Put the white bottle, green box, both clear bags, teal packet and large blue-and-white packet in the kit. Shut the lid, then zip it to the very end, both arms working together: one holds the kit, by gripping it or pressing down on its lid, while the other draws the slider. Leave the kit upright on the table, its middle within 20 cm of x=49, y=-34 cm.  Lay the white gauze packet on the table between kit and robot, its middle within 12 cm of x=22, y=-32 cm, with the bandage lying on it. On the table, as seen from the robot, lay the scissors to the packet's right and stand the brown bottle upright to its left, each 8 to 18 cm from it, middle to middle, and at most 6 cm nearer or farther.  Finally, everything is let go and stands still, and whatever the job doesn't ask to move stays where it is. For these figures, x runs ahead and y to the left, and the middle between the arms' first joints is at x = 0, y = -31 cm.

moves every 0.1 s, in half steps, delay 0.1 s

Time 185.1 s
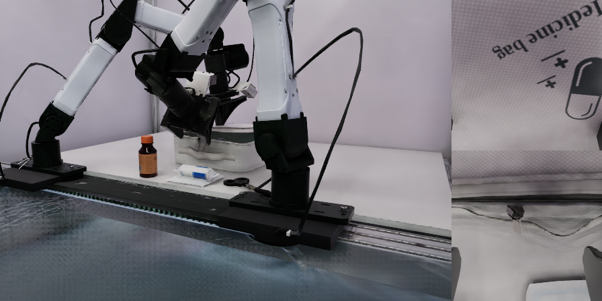C511 R484535485538549579586513451061 L497531519521598505538496407085

R500520524500492500480 L487532493496504504500
R506526524496492498485 L489532493496504504500
R508530519494492499495 L489532493497504506500
R507534513492492499500 L487532493497502506500
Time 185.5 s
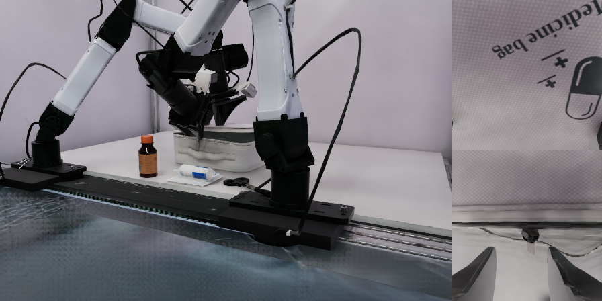C511 R485533489537546581586516452028 L497531519522597505537496407085

R507536509492492497500 L487532493497502506500
R504538504490494497500 L487530495497502506500
R500536500490494497500 L487532493497502508500
R498538496490494497500 L487530493497502508500
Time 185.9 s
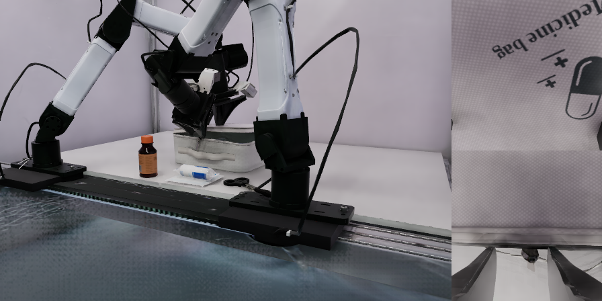C511 R486533491536546581586516452028 L497531519522597505537496407085

R495536494490494497500 L487530493497502508500
R495536494490494497500 L487530495497502508500
R495536494490494499500 L487530495497502508500
R498534496492494499500 L487530495497502508500
R500524496494496499500 L487530495497502508500
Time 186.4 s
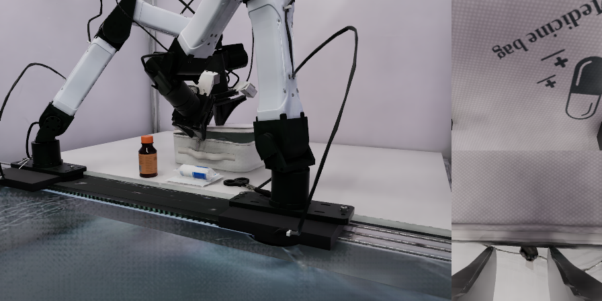C511 R486535491536548580587514453028 L497531519522597505537496407085

R502514498 L487530495497502508500
L487530495497502508500
L487530495497502508500
L487532495497502508500
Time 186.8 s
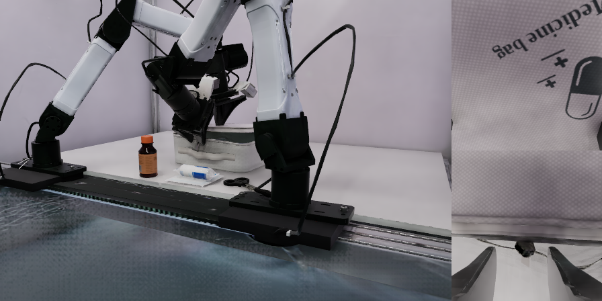C511 R486538491534550580588513454028 L497531519522597505537496407085

L487530495497502508500
L487530495497502508500
R502498500500500500481 L487530495497502508500
R502498500500500500481 L487530495497502508500
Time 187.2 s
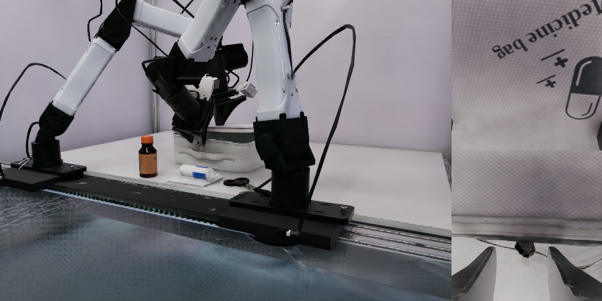C511 R486538491534550580588513454025 L497531519522597505537496407085

R502498500500500500486 L487532495497502508500
L487532495497502508500
L487530495497502508500
L487530495497502508500
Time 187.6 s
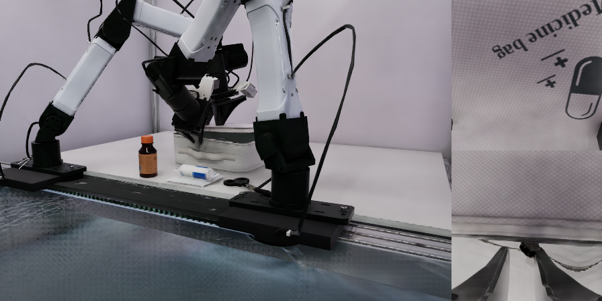C511 R485538491534550580588514454011 L497531519522597505537496407085

L487530495497502508500
L487530495497502508500
R504498498 L487530495497502508500
R508498497 L487530495497502508500
R515498493 L487530495497502508500
R523498490 L487530495497502508500
R533498485 L487530495497502508500
R540498480 L487530495497502508500
R546498476 L487530495497502508500
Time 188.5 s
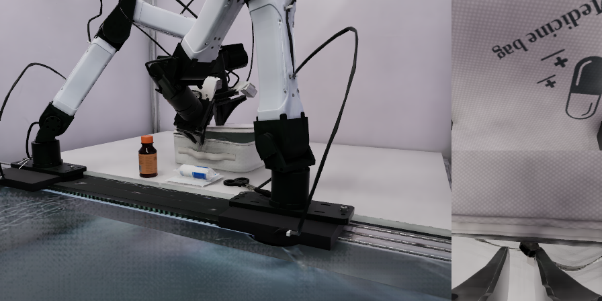C511 R487538490532550581588515455011 L497531519522597505537496407085

R550498475500502496500 L485530495497502508500
R550498475 L485530495497502508500
R550498475 L485530495497502508500
R550498477500504496500 L485530495497502508500
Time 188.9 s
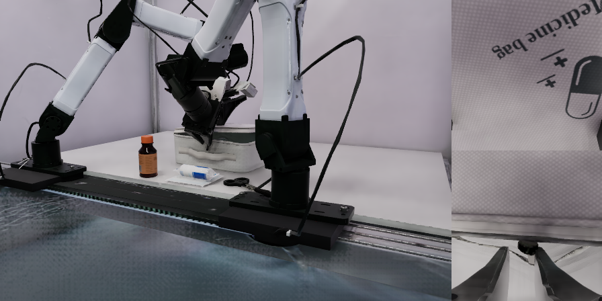C511 R492538486531550581588516456012 L497531519523597504537495407085

R548498477500504496500 L485530495497502508500
R546498480 L485530495497502508500
R544498480 L485530495497502508500
R542498482500498496500 L485530495497502508500
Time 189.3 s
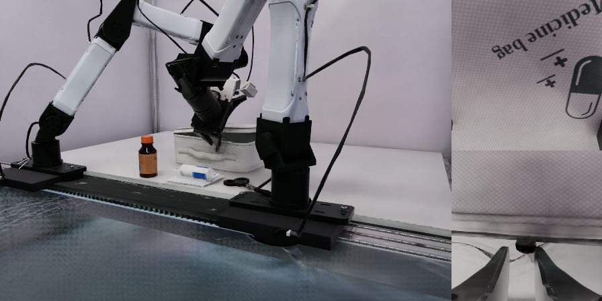C511 R498538483532550581588516455012 L497531519523597504537495407085

R538496482500494496500 L485530495497502508500
R535498487500492496500 L485530495497502508500
R529498489502492496500 L485530495497502508500
R524498494502492498500 L485530495497502508500
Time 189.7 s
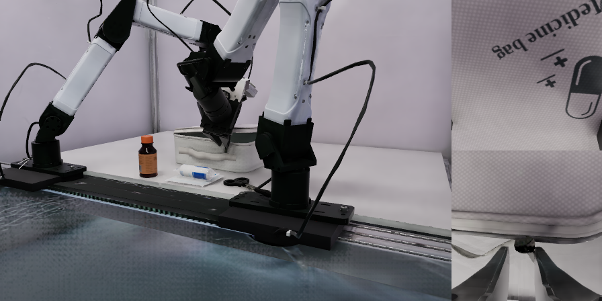C511 R503538480529550581589516458011 L497531519523597504537495407085

R520498494502492498500 L485530495497502508500
R516498496502494498500 L485530495497502508500
R512498499 L485530495497502508500
R510498501502498498500 L485530495497502508500
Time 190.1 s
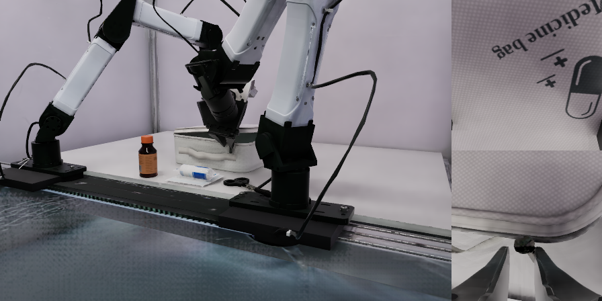C511 R506538478526550583591516462011 L497531519523597504537495407085

R508498501 L485530495497502508500
R506498503 L485530495497502508500
R506498503 L485530495497502508500
R504498504 L485530495497502508500
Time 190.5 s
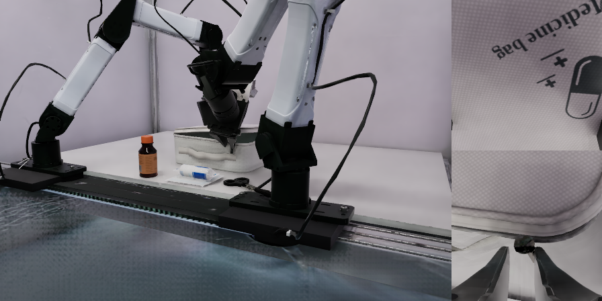C511 R506538478525550583592515463011 L497531519523597504537495407085

R504498504 L485530495497502508500
R504498504 L485530495497502510500
R504498504 L485530495497502510500
R502498502 L484530496497502510500
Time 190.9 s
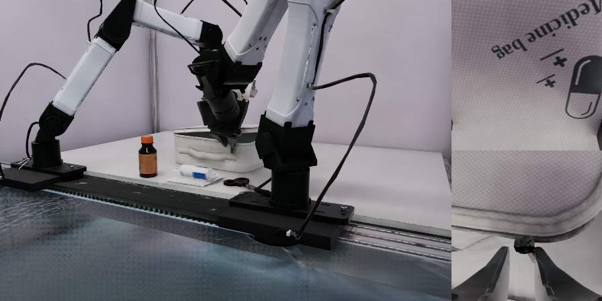C511 R507538478525550583592515463011 L497531519523597504537495407085

R502498502 L483530494497502510500
L483530494497502510500
L483530494497502510500
L484530496497502510500
L482530496497502510500
L482530496497502510500
L483530494497502510500
R500498502500498500500 L483530494497502510500
L483530494497502510500
R500498502500494500500 L482530496497502510500
R498498500500492500500 L481530494497502510500
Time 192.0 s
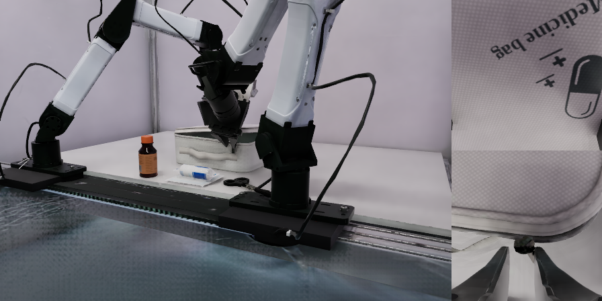C511 R507538479526550583592515463011 L498531519524597505537495407085

R496498500500490500500 L479532494497502510500
R496498498500486498500 L479532492497502512500
R496498498498482498500 L479530494497502512500
R498498498498478498500 L479530494495502513500
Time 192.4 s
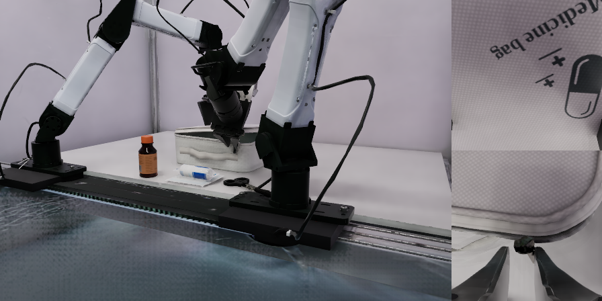C511 R508538478524549584593514465011 L498531519524597505537495407085

R496498498498476496500 L479530494495502513500
R496498498498474496500 L479530494495502513500
R494498499497470494500 L479530492495502513500
R492498499497468492500 L479530492495502513500
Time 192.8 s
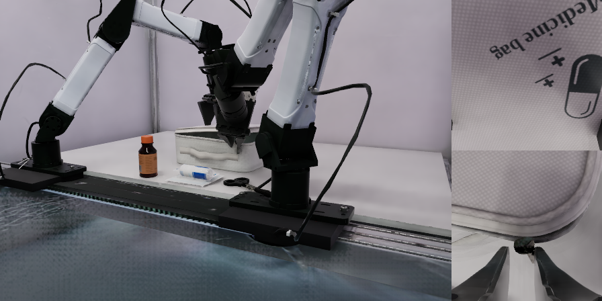C511 R511538478519549585595512471011 L498531519524597505537496407085

R492498497499464492500 L479532492495502513500
R488498497499460492500 L479530492495502513500
R488498497499458490500 L479532492495502513500
R486498497499454490500 L479530492495502513500
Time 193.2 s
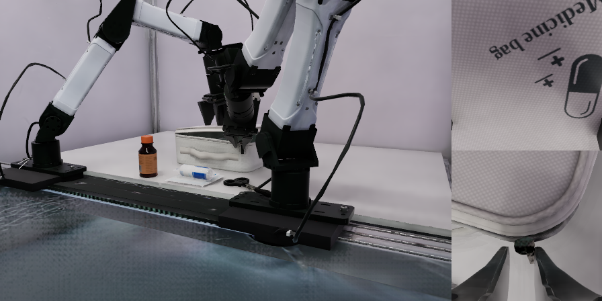C511 R513538478512549586598508481011 L498531519524597505537496407085

R482498498499452490500 L479530492495502513500
R480498496499450490500 L479532492495502513500
R478498496499448490500 L479532492495502513500
R476498496501446490500 L479532492495502513500
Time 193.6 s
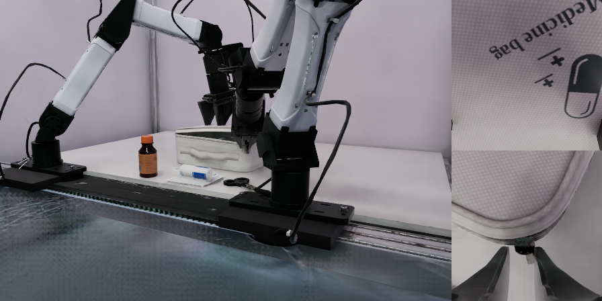C511 R516538478504549587600503494011 L498531519524597505537496407085

R476498496501446490500 L479530492495502513500
R473498494501446490500 L479532492495502513500
R471498495501446490500 L479532492495502513500
R471498495503444490500 L479530492495502513500
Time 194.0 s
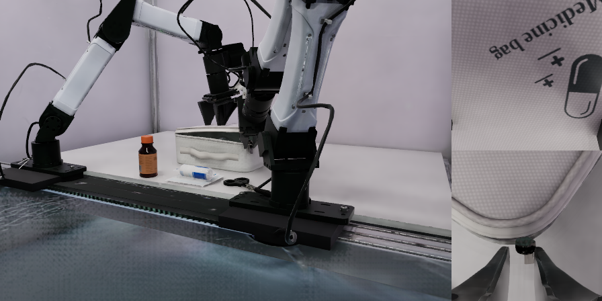C511 R518538479493550587599497510011 L498531519524597505537496407085

R473498494503444490500 L479532492495502513500
R473498494503444490500 L479532492495502513500
R473498494503444492500 L479532492495502513500
R476498496503446492500 L477532492495502513500
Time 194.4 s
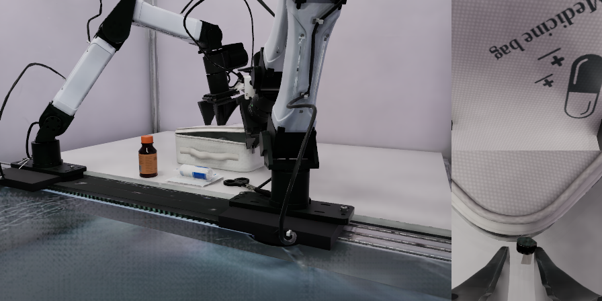C511 R519537479480549585596491527011 L498531519524597505537495407085

R478498498503448492500 L479532492495502513500
R480498500503448492500 L477532492495502513500
R480498500503448492500 L477532492495502513500
R482498500501448492500 L477532492495502513500
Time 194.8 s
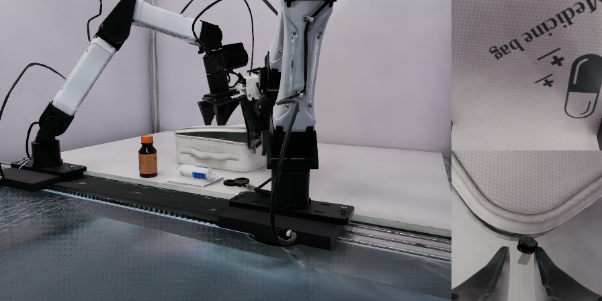C511 R520537480468548582589486543011 L498531519525597505537495407085

R482498498501448492500 L477532492495502513500
R482498498499448494500 L477532492495502513500
R482498500500450496500 L477532492495502513500
R482498500500452498500 L477530492495502513500
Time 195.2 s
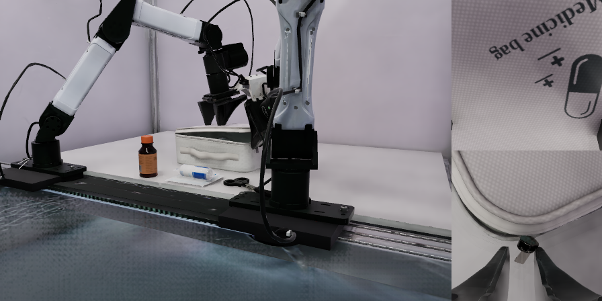C511 R522537482457548577580481557011 L498531519525597505537495407085

R482498500500454500500 L477530492495502513500
R480496500500456500500 L477532492495502513500
R478496500498458502500 L477532492495502513500
R480496500498460504500 L477530492495502513500
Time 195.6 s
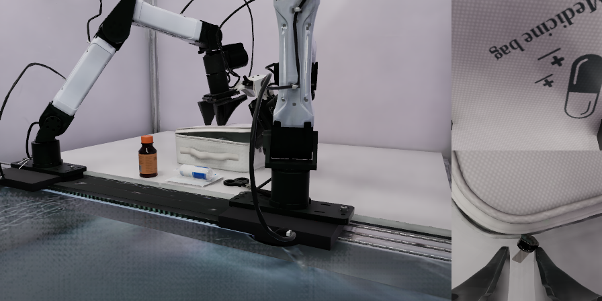C511 R523537484449549571570476567011 L498531519525597505537495407085

R480496500499462506500 L477532492495502513500
R480496500499464506500 L477532492495502513500
R480494502499468506500 L477532492495502513500
R475480508503468510500 L477532492495502513500
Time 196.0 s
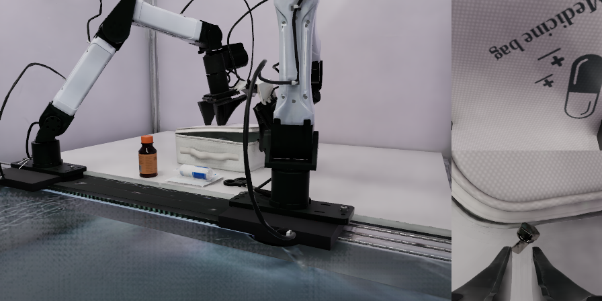C511 R526540485443552564562476575008 L498531519525597505537495407085

R473472517505470512500 L477530492495502513500
R500500500500500500500 L477530492495502513500
R500500500500500500500 L477532492495502513500
R496500496 L477530492495502513500
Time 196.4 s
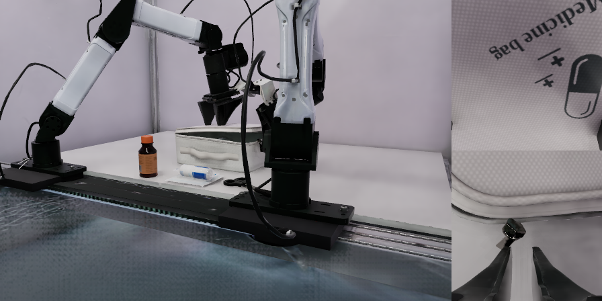C511 R527541486442554561558474577008 L498531519525597505537495407085

R488488503503496506500 L477530492495502513500
R482482504503492508500 L477532492495502513500
R478482504505492508500 L477532492495502513500
R478482504505492508500 L477530492495502513500
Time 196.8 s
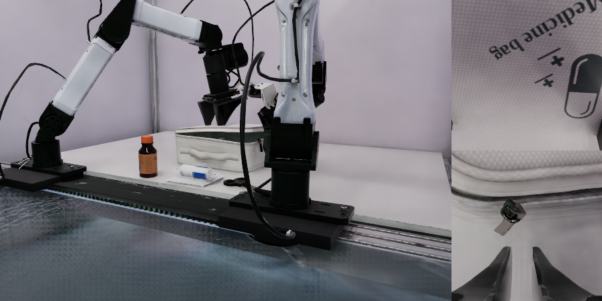C511 R529542485446556562560474576008 L498531519525597505537495407085

R476482504503492510500 L477532492495502515500
R478482504505492508500 L477532492495502513500
R480482504505492508500 L477532492495502513500
R484484504503494508500 L477530492495502513500
R486486505503494506500 L477532492495502513500
R490488505 L477532492495502513500
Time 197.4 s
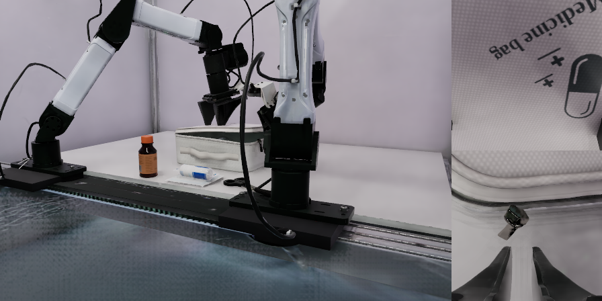C511 R528541485443554562559474577008 L498531519525597505537495407085

R494492505 L477532492495502513500
R498496502 L477532492495502513500
L477532492495502513500
L477532492495502513500
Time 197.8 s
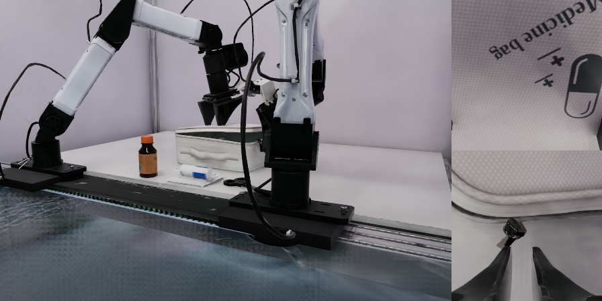C511 R527540486441552562558474577008 L498531519525597505537495407085

L477532492495502513500
R502502498500502500520 L477532492495502513500
R502502500500502500520 L477532492495502513500
R502502500500502500514 L477532492495502513500
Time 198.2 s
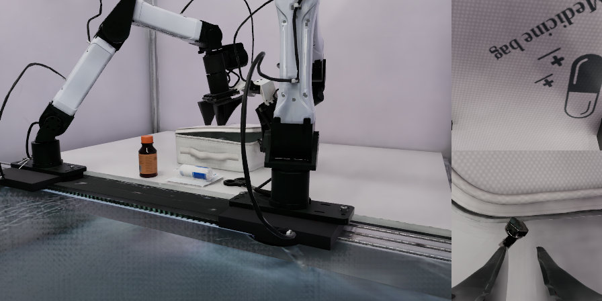C511 R527540486441553561558475577020 L498531519525597505537495407086

L477530492495502513500
L477532492495502513500
L477532492495502513500
R497496494500498504500 L477532492495502513500
R491490487499494510500 L477532492495502513500
R491484489501494512500 L477532492495502513500
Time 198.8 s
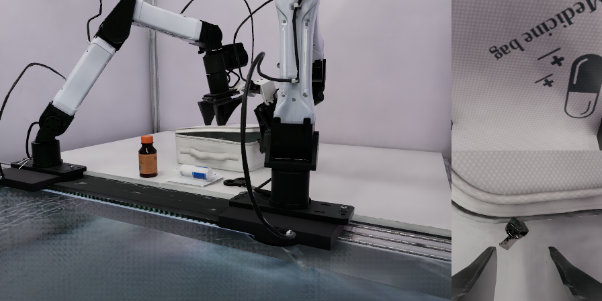C511 R527539486441552561559476577027 L498531519525597505537495407086

R491482491501496512500 L477532492495502513500
R490486499501498510500 L477532492495502513500
R488492503499498506500 L477532492495502513500
R486496505 L477532492495502513500
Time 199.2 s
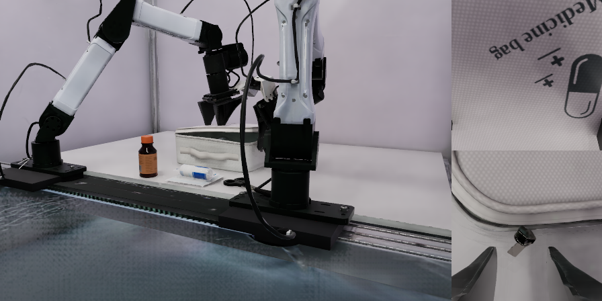C511 R525537485438549561558477578027 L498531519525597505537495407086

R485498507 L477532492495502513500
R489498507 L477532492495502513500
R493498509 L477532492495502513500
R501498508 L477532492495502513500
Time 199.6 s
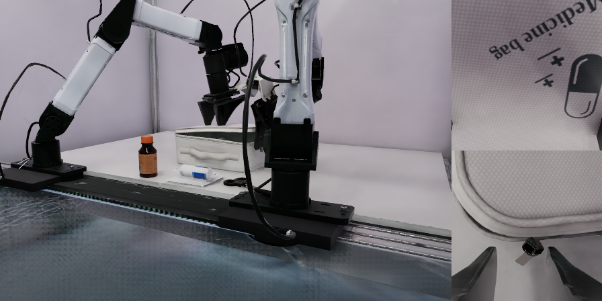C511 R523537485437549560558479579027 L498531519525597505537495407086

R503498508 L477532492495502513500
R503498506 L477532492495502513500
R503500506 L477532492495502513500
R503500506 L477532492495502513500
R503500506 L477532492495502513500
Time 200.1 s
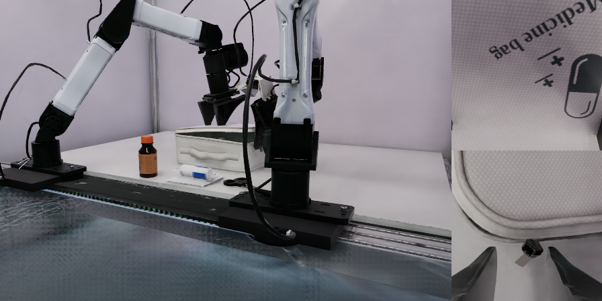C511 R523537485437549560558479579027 L498531519525597505537495407086

R501500506 L477532492495502515500
L477532492495502513500
L477530492495502513500
R500506498 L477532492495502513500
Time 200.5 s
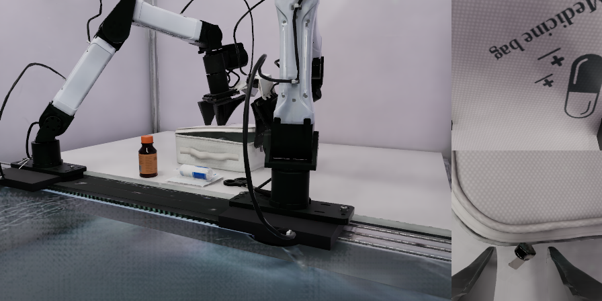C511 R523536486437548561558478578027 L498531519525597505537495407086

R500504498 L477532492495502513500
L477532492495502513500
L477532492495502513500
L477532492495502513500
R502502498500500500481 L477530492495502513500
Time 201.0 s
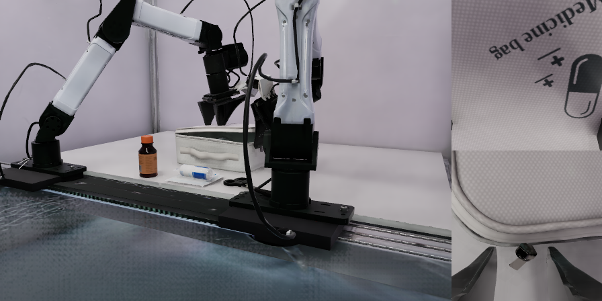C511 R523537486437548560558479578027 L498531519525597505537495407086

R502502498500500500481 L477532492495502515500
R502502498500500500487 L477532492495502513500
L477530492495502513500
L477532492495502513500
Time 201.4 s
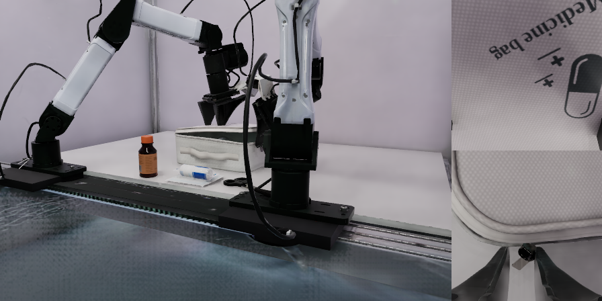C511 R523537486437548560558479578011 L498531519525597505537495407086

L477532492495502515500
L477532492495502515500
L477532492495502513500
L477530492495502513500
R498502498500496500500 L477532492495502513500
L477532492495502513500
R500502498500492500500 L477532492495502515500
R500502500500488500500 L477532492495502513500
R500502502500486500500 L477532492495502513500
R505502506498486500500 L477530492495502513500
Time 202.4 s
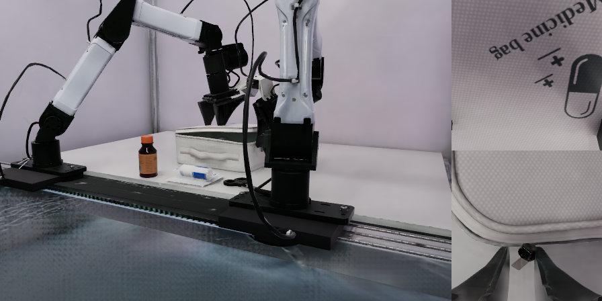C511 R523537487435548559556477580011 L498531519525597505537495407086

R507500509498486500500 L477530492495502513500
R512500517498488502500 L477530492495502513500
R514500523498490502500 L479530492495502513500
R517500527498492502500 L477530492495502513500
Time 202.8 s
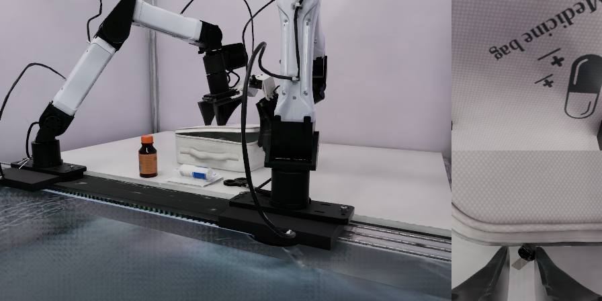C511 R525537490432548555551477583011 L498531519525597505537495407086

R519500528500494500500 L477530492495502513500
R519500530500494500500 L477530492495502513500
R519500532 L479530492495502513500
R519498532 L477530492495502513500
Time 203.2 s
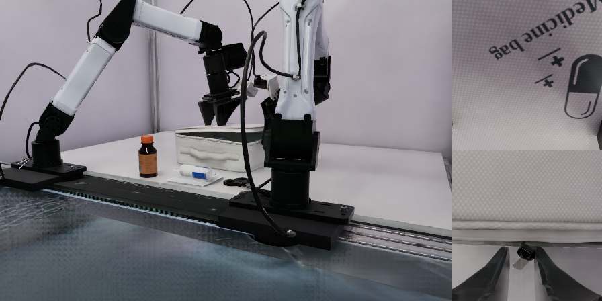C511 R527537494430548553549478584011 L498531519525597505537495407086

R517498529 L479530492497502512500
R512498519500496500500 L477530492495502513500
R507498513 L477530492495502513500
R505498508 L477530492495502513500
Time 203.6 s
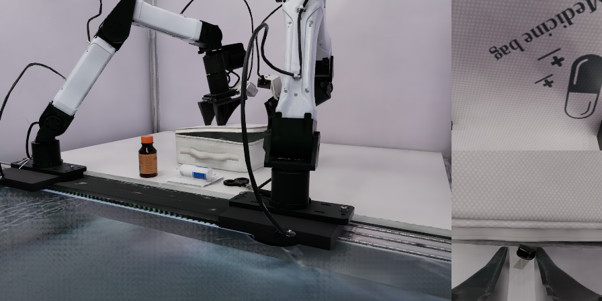C511 R530537498430548552548477585011 L498531519525597505537495407086

R502498504 L477530492495502513500
L479530492495502513500
L477530492495502513500
L477530492495502513500
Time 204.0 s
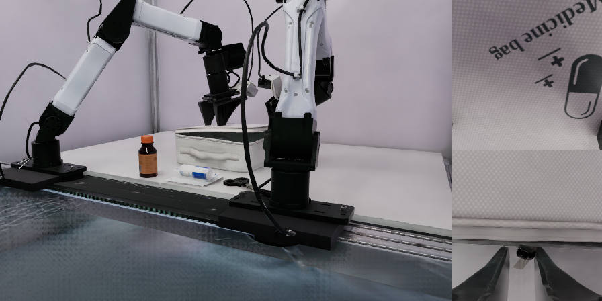C511 R530537499430549552547477585011 L498531519525597505537495407086

L477530492495502513500
L477530492495502513500
L477530492495502513500
L477530492495502513500
